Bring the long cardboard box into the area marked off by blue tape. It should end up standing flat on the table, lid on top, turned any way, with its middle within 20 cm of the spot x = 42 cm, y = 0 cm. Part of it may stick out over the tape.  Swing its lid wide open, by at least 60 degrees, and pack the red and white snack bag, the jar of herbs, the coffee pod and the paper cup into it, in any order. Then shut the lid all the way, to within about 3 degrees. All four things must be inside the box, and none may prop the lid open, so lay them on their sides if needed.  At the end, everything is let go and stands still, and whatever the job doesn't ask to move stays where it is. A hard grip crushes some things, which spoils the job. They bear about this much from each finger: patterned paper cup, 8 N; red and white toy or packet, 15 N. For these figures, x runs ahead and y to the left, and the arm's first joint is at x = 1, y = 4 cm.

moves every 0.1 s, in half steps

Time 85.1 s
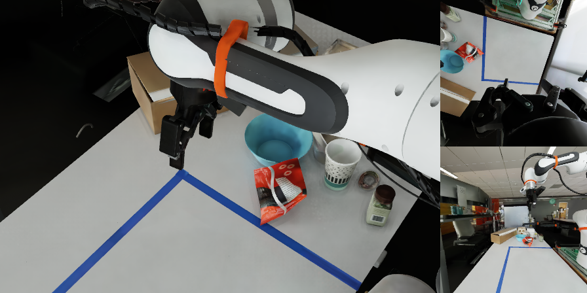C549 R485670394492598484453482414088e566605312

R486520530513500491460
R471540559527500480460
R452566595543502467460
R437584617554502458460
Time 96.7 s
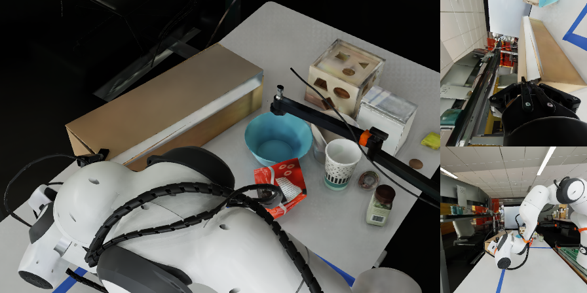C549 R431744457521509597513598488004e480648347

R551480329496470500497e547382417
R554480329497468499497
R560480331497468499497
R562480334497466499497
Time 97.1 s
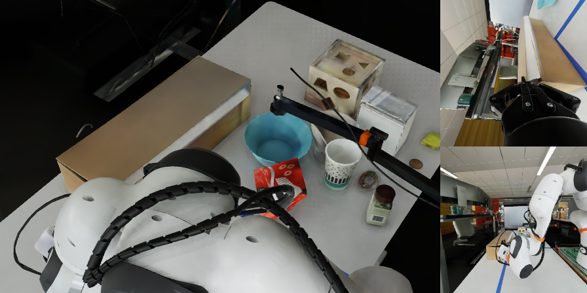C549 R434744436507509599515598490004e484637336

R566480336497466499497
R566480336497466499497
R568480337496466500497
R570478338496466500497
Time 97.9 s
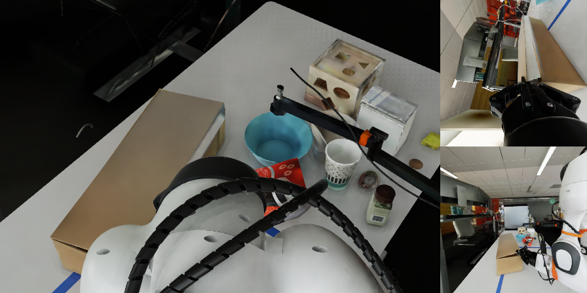C549 R446744393477509597517598495004e494623321

R563480373498470501497
R559478395497474499497
R548478434497484499497
R540478462497490499497
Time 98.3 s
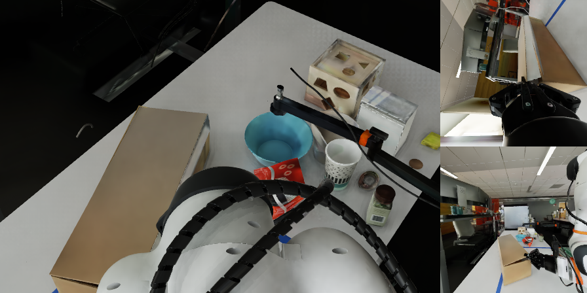C549 R450744379465510593518598497004e497620316

R534480483
R530480490
R526482493
R526482493
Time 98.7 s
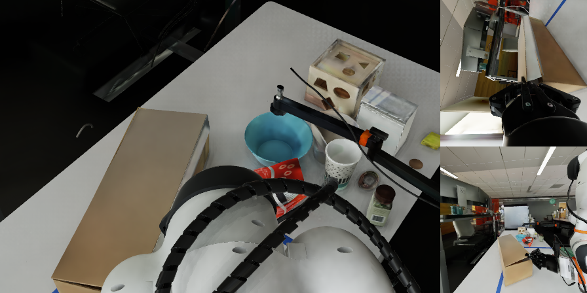C549 R451743378465510593519598497004e499619315

R525482494
R518484495
R511488498
R502492499
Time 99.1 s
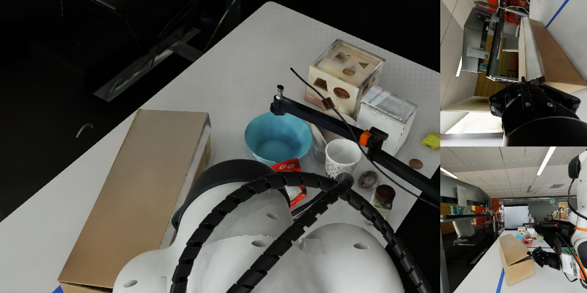C549 R454742377464510593519598496003e502617315

R496498500
R493502500
R493504500
R493506500
R493506500
R493506500
R493506500
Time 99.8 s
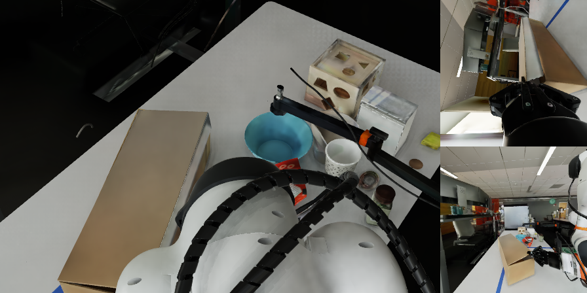C549 R454741377464510593518598496004e503616316

R494506502
R496506500
R498506501
R498506501
